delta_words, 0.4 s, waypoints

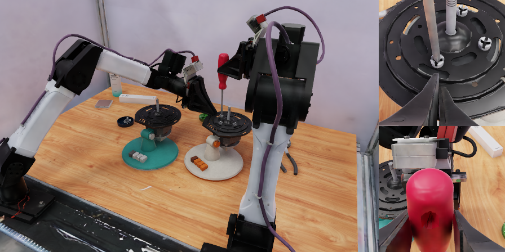R 103 284 795, -85 1 53, 53 3 85, 28. L 73 433 805, 83 13 -54, -55 2 -84, 0. Camera 585, 0 52 85, 100 -1 0

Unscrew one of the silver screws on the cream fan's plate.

R right 3 up 31 near 6 tipaway 3 cw 7 tipright 1 close 28 L right 0 tipaway 0
